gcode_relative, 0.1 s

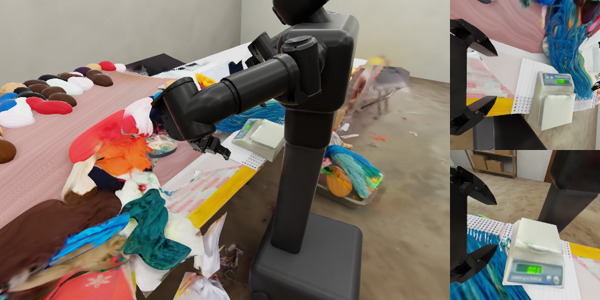R 180 -303 175, -62 20 -76, 78 6 -63, 94. L 308 83 79, -3 -58 -82, -100 4 1, 94. Camera -113 920 736, 35 -75 -56, -91 -42 0

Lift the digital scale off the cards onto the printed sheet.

T2 G91 G1 X-8.7 Y-12.2 Z-2.0 A-0.7 B0.7 C-0.8 S94.4
